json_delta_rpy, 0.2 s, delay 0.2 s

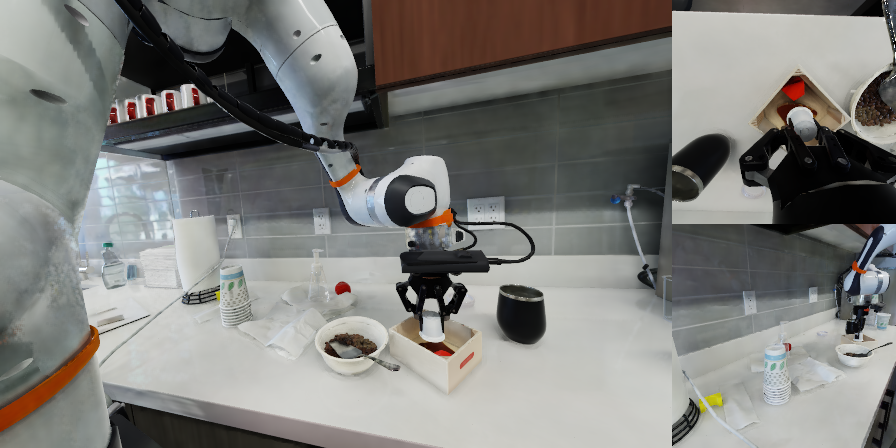R 469 -267 72, -1 -1 -100, -23 97 -1, 36. Camera -12 -311 350, 88 46 -11, 46 -89 -8

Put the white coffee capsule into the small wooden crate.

{"arm": {"position": {"x": -0.1, "y": 0.0, "z": -6.3}, "grip": 0.00}}
